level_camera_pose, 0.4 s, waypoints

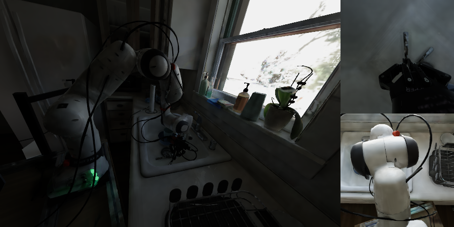R 100 631 592, -16 96 -23, -86 -2 51, 13. Camera 498, 5 42 91, 99 -11 0
R525658398484596477414498551013

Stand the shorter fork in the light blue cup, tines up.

R509629405498598481425512565000
